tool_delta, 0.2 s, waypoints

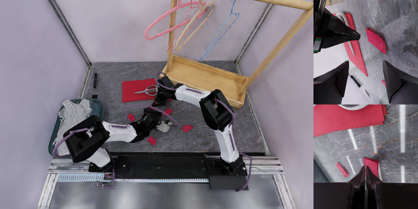R -41 820 467, -49 83 28, 80 55 -22, 0. L -66 796 393, 24 59 77, -13 81 -58, 57. Camera 857, -2 87 49, 100 3 0

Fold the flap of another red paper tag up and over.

R501497502504499496500 L497504504500498499501
